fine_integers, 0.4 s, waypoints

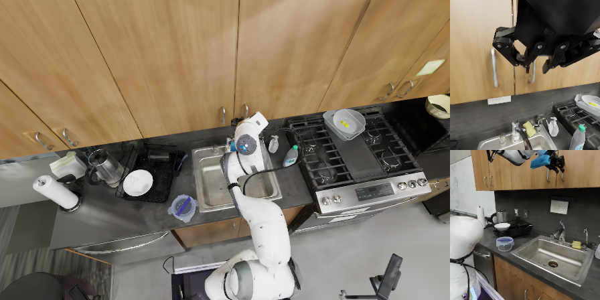R 600 -167 739, 79 -22 -58, -27 -96 0, 41. Camera -89 51 1576, 54 -9 -84, -17 -99 0
59978,-16701,73870,26613,-3638,13753,4055

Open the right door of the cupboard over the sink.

62383,-17281,73706,26450,-3651,14089,4042
